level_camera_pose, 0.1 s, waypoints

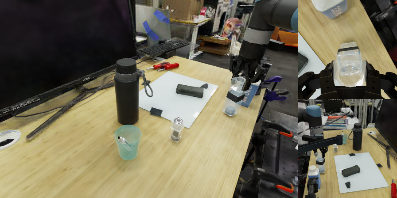R 350 304 578, 0 100 0, 38 0 -92, 44. Camera 450, 2 56 83, 100 -4 0
R588576395500600500538500408044

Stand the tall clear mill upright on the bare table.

R588577395500600500538500408003
